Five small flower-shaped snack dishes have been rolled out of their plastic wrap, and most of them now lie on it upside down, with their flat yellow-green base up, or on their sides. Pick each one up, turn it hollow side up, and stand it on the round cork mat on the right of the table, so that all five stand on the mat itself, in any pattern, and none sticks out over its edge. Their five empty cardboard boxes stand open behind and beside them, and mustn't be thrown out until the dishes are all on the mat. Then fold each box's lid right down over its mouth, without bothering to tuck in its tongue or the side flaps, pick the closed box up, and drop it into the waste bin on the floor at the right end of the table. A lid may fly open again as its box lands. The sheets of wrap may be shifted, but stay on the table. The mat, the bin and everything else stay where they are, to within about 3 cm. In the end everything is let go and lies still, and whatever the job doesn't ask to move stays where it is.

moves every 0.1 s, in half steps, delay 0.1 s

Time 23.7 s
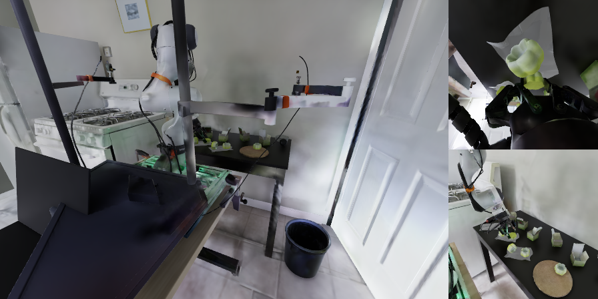C522 R470606545555582488521500598050e443454485

R498504493
R501486492501502504490
R501468490
R518442472505506523490
R533418454508510539490
R553406432513516555490
R569400416518518565490
R570412408520518566490
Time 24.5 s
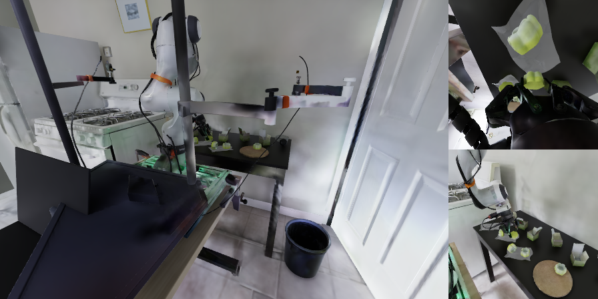C522 R476599541538592489528500596050e448448475

R561424409523514563490
R548442415523512557490
R539454423524512555490
R540464427527512556490
R544468428529512558490
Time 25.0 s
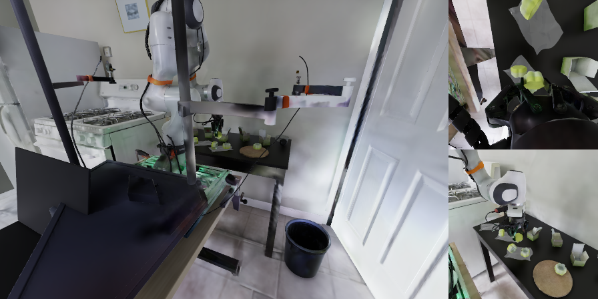C522 R492589526500600499541501591050e455441454

R549476424533514564490
R549480426536514567490
R554490436543516572490
R563502446547516573490
R569530458550516570490
